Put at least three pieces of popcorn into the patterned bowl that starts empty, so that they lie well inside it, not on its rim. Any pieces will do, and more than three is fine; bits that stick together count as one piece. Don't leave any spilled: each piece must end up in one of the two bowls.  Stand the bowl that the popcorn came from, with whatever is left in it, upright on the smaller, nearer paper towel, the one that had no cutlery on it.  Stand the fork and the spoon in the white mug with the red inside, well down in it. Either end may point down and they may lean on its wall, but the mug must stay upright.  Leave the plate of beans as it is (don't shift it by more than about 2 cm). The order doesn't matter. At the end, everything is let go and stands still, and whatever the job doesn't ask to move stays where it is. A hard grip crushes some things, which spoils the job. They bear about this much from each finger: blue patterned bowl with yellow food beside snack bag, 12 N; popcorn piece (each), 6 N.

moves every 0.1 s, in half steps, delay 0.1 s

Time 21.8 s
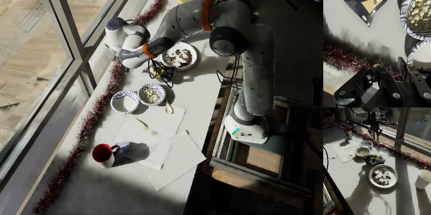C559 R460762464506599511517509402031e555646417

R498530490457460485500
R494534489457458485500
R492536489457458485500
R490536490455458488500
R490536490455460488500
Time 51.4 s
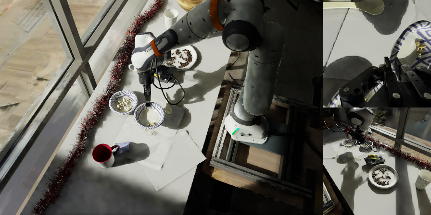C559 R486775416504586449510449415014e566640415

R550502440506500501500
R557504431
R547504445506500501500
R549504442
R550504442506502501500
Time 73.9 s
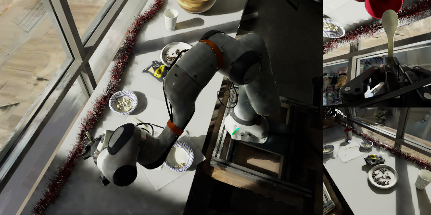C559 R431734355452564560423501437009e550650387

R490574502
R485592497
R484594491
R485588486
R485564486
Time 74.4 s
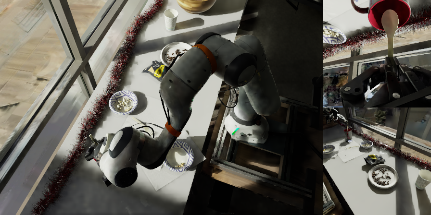C559 R432746357453564560422502437009e547653387

R485554484
R485546486
R485542486
R485542486
R485538486
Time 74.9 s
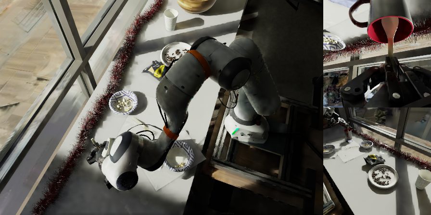C559 R432754357453564560422502437009e544656386

R485536486
R485534486
R485532486
R485532486
R485526486
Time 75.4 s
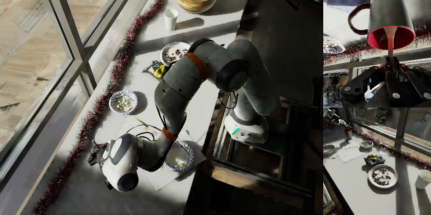C559 R432759357453564560422502437009e543657385

R485522486
R485516484
R485514484
R487512486
R488508490
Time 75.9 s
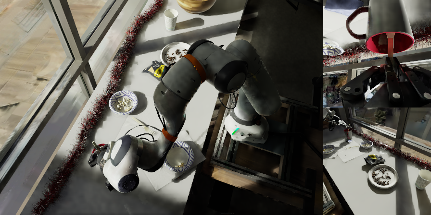C559 R431761356452564560423501437009e542658385

R491504494
R493500497
hold
hold
hold
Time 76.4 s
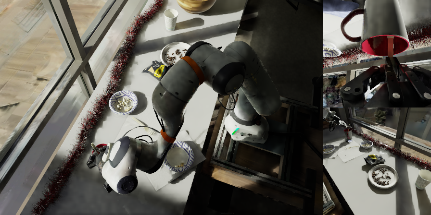C559 R430762355451564559423500437009e541660384

hold
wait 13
R502500502500500500524
R502500502500500500524
R502500502500500500523
R502498502500500500514
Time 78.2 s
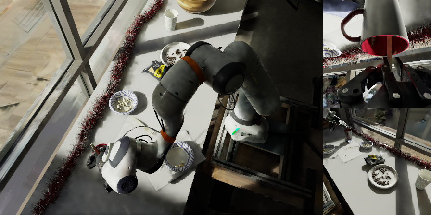C559 R430762355451564559423500437023e541660384

R502498502500500500505
hold
hold
hold
hold
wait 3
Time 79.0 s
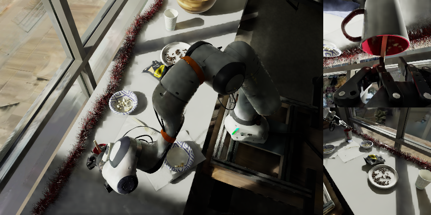C559 R430762355451564559423500436033e541659384

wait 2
R516466485498500498500
R533430472
R547426491487498486500
R558434520477496476500
R559458558470494467500
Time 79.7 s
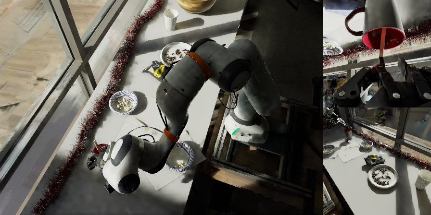C559 R433755353453567557423499436033e545655386

R554480586463492462500
R539494570473494472500
R541502568471492473500
R549508558468492469500
R541508535475492474500
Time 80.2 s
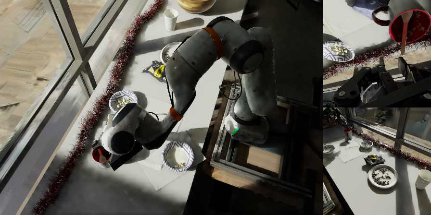C559 R442751367468586539425502434033e556645397

R539504548473492474500
R542508553468492471500
R535508538473492476500
R533510549471492475500
R536516552469492473500
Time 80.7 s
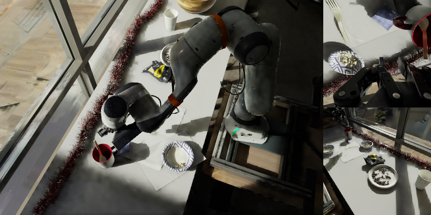C559 R448753377482595525427504432033e560642402

R531514537474492478500
R531520545471492477500
R533528549469492473500
R529526537473494476500
R531532545471494475500
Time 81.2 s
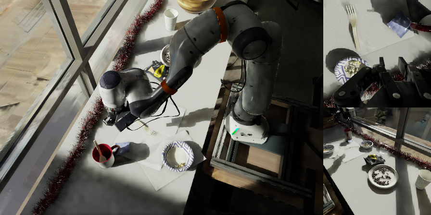C559 R455757389498600506429503429033e562641408

R530542543468494471500
R526542534471494473500
R523552538468494471500
R517556538468494471500
R513556536468494471500
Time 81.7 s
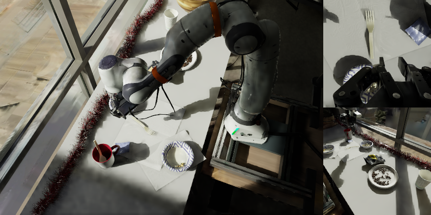C559 R462764399512599493431503427033e560643413

R500540522474494480500
R495538517477496484500
R494532511479496485500
R496528511481496485500
R496526511481498485500
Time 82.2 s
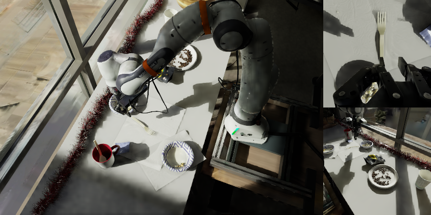C559 R466772405523596482433502425033e554647420

R494524509483498487500
R491520508484498489500
R489516504486498490500
R489514504486498492500
R491514504486500492500
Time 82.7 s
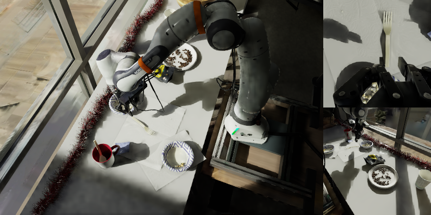C559 R468776409529593477434502424033e551651424

R491514504488500492500
R490510502489500494500
R487506498491500494500
R487502494491500496500
R487500494493500495500
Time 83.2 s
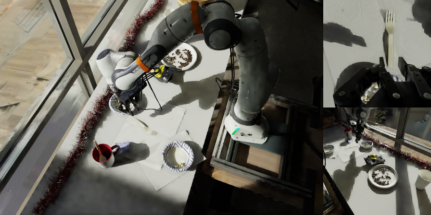C559 R468778410531592475434501424033e549653426

R487498494493500497500
R487498494493500497500
R487500494493500497500
R489502496
R493502497
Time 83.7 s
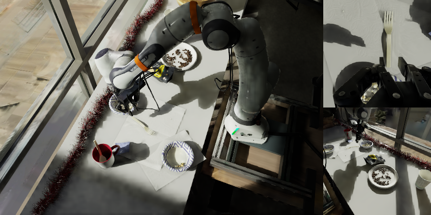C559 R467778410532591472434500425033e548654427

R497502496
hold
hold
R502496498
R502496500
R502496500
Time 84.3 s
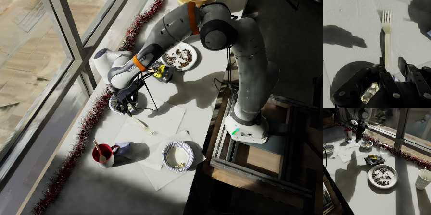C559 R466778409532590471434500424033e547655427

R502498502
R502498502
R502498502
R502498502
R502498502
R502498502
R502498502
R504498501
R504498501
R504500501
R504502499
R504502499
R504502499
hold
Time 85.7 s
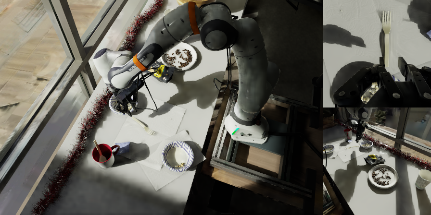C559 R466778409532590472435500424033e547655427

hold
hold
hold
R505522495
R508540490500504502500
R510554486
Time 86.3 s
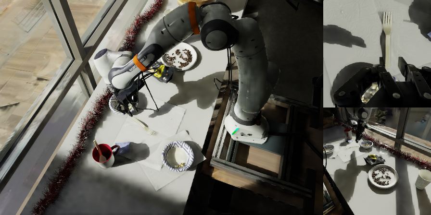C559 R467779409533590472435500424033e547655427

R509556484500506502500
R502542487
R498538488
R494534489
R494534487
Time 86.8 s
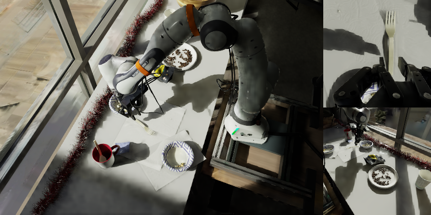C559 R470785407532590472434500425033e547655427

R494534487
R494534487
R494534489
R494534489
R492528491
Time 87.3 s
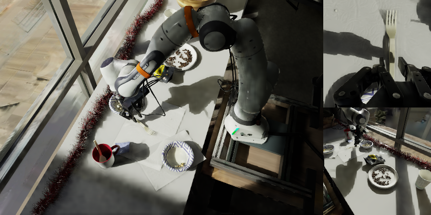C559 R472788406532590472434500425033e546656427

R490524492
R489518494
R487516494
R487514494
R487514494
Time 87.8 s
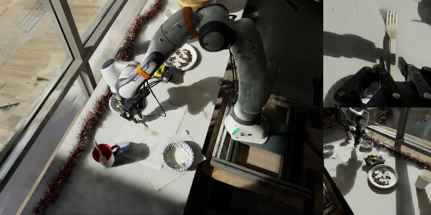C559 R472790406532590472434500425033e546656427

R489514494
R491510496
R492506499
R492500501
R492498503
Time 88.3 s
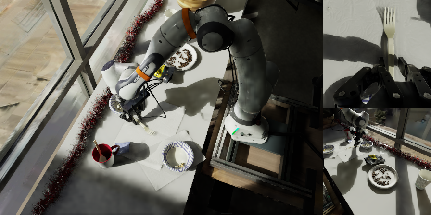C559 R471792405531591471433500426033e545658427

R496498503
hold
hold
hold
hold
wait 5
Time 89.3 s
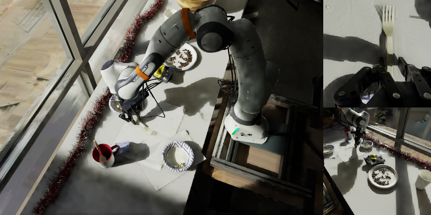C559 R470792405531591471433499426033e544658428

hold
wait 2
R500498500500500500467
R500498500500500500467
R500498500500500500470
R500498500500500500479
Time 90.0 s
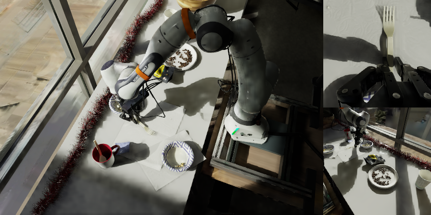C559 R471792405531590471433500426011e545658427

R500498500500500500489
R500498500500500500489
R500498500500500500489
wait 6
R498470500505500503490
R498440498509500506490
R493406495519502517490
R490380490529504525490
R490370477536504532490
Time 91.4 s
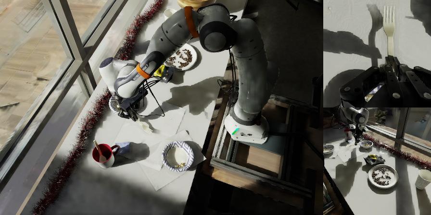C559 R468785405528593474432500426011e548654424

R489370472539504538490
R483380462542506539490
R477390462542506539490
R469402455540506540490
R460410450538506540490
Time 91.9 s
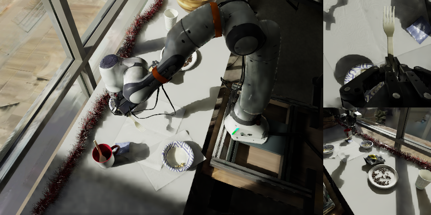C559 R461761398507600498430503428011e562641411

R453418443538506540490
R448424438536504540490
R445432431535504538490
R440436426533504539490
R438446426531504537490
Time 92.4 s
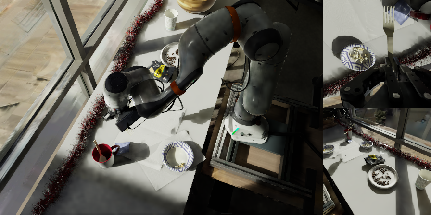C559 R451744387483596524428504431011e569638402

R440454428530504533490
R453474443522504522490
R452486440522504522490
R452492438522504522490
R458500447518502519490
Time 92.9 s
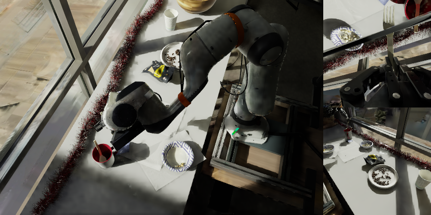C559 R442733375463582545425502434011e566639398

R463508444517500517490
R468510449517500515490
R471512452517500515490
R476516458512500512490
R481518461512500510490
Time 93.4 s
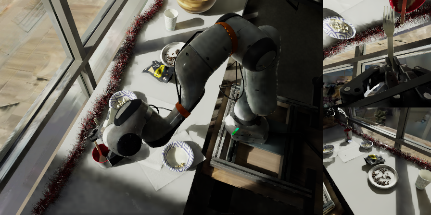C559 R437731367454570555423500436011e560642394

R484520468510500508490
R486520470510500508490
R487522472509500506490
R489522472509498506490
R489524472509498506490
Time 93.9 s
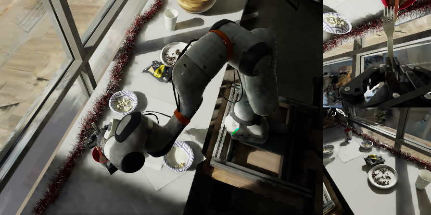C559 R436731364450562560422499437011e557644391

R491524475507498503490
R492524481
R493522485
R494522489
R494522491
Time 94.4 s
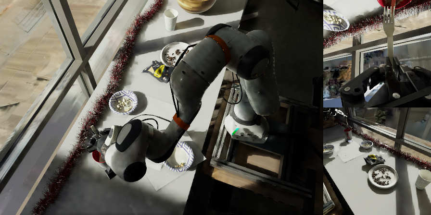C559 R435731361448558563422499437011e555646389

R496522491
R496520491
R497514492
R497508494
R497502496
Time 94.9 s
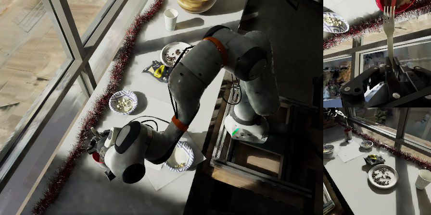C559 R435734360449559563422500437011e554647389

hold
hold
hold
hold
hold
hold
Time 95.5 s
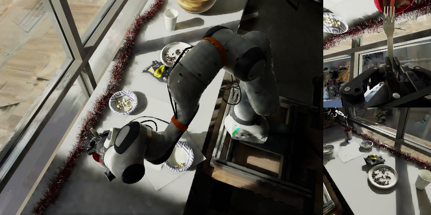C559 R434734360449559562423500437011e553647389

hold
R504528499
R504558499
R506572497
R506590499
R506592499
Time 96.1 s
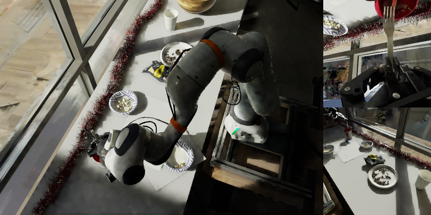C559 R434740360449559562424502435011e551649388

R504586499499504504490
R504560499499504504490
R504550499497504507490
R504540497497504507490
R504536497497504507490
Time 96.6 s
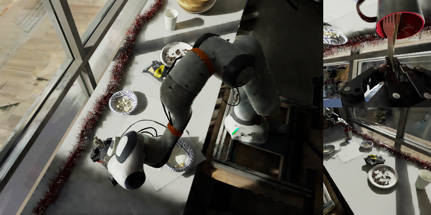C559 R434753360449559562424503435011e546653387

R504536497497504505490
R504534497497502505490
R502530498497502505490
R502528500497504505490
R504526499497504505490
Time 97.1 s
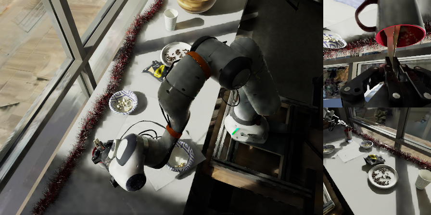C559 R434758360449559562424503435011e545655386

R504526497497504505490
R502520498497504507490
R502514498497504507490
R502510498497504505490
R502508498497504505490
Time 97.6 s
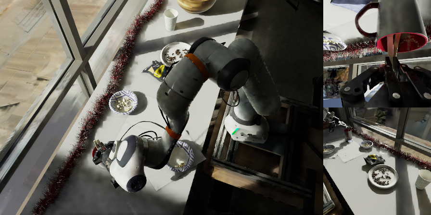C559 R435761360449559563424503435011e544656386

R502506498497504505490
R502506498
R502506498
hold
hold
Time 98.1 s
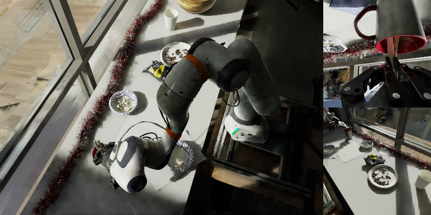C559 R435761360449559562423500436011e543657385

hold
hold
hold
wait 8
R500498502500500500523
R500498502500500500523
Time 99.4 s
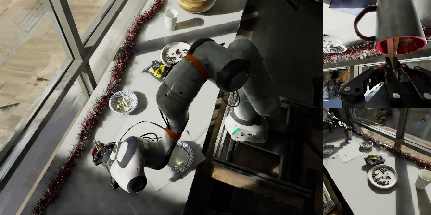C559 R435762360449559562423500437011e543657385

R500498502500500500522
R500498502500500500513
R500498502500500500505
hold
hold
